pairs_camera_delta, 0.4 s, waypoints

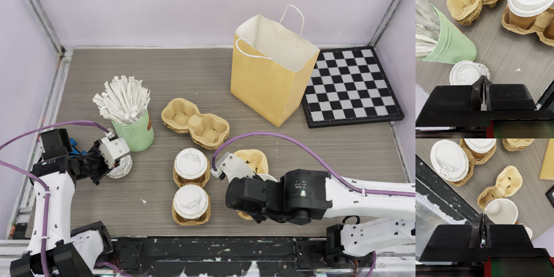R 101 149 808, -31 0 95, 66 -73 21, 4. L -250 67 934, 58 -15 80, 50 84 -20, 2. Camera 951, -1 -49 -87

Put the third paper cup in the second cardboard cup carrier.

R: position x=-12 y=+8 z=+7 rotation rx=+0.8 ry=-1.3 rz=-2.1 grip=-3 | L: position x=+1 y=+0 z=+0 rotation rx=-0.4 ry=+0.1 rz=-0.1 grip=-1
